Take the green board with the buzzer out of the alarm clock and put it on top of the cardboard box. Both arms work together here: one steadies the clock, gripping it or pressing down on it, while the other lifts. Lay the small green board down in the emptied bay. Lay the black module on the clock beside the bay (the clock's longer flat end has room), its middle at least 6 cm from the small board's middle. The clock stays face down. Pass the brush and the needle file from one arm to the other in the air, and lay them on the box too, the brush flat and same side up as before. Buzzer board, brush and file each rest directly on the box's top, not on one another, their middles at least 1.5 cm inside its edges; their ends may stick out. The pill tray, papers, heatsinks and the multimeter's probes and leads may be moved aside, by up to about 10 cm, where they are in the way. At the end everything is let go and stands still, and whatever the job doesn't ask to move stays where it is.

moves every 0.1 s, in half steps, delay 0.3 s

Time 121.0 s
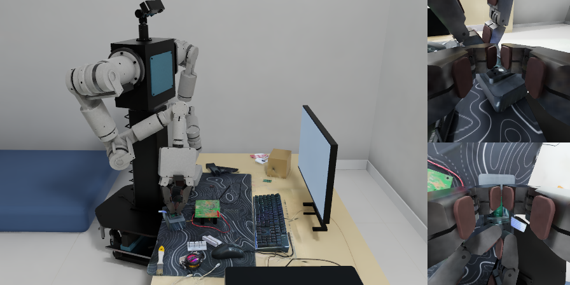C520 R458723641495596472405486471017e394658668 L453721655481522404402506521020e460667836

hold
hold
hold
hold
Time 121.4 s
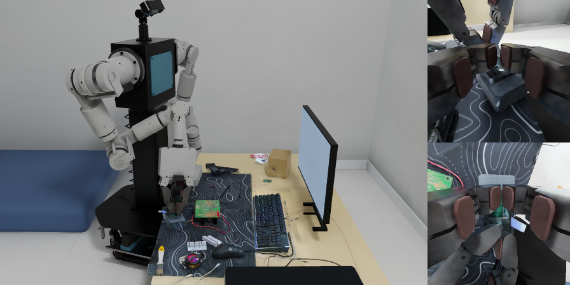C520 R458723641495596472405486471017e394658668 L453721655481522404402506521019e458668836

hold
hold
hold
hold
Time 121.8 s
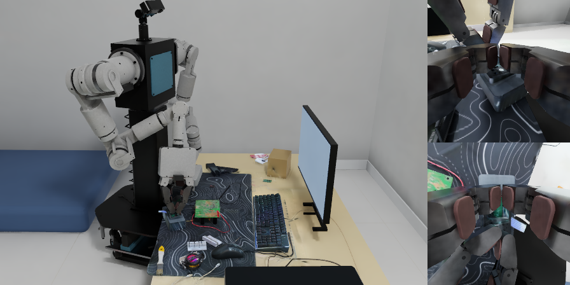C520 R458723641495596472405486471017e394658668 L453721655481522404402506521019e458668836

hold
hold
hold
hold
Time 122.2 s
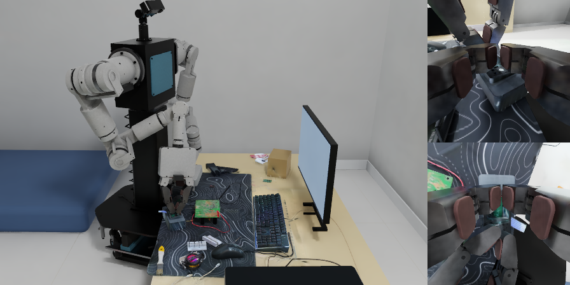C520 R458723641495596472405486471017e394658668 L453721655481522404402506521020e457668836

hold
hold
hold
hold
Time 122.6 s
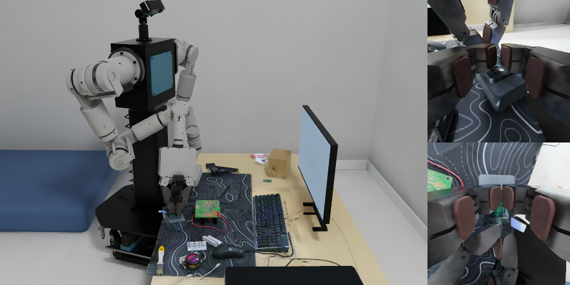C520 R458723641495596472405486471017e394658668 L453721655481522404402506521020e457668836

hold
hold
hold
hold
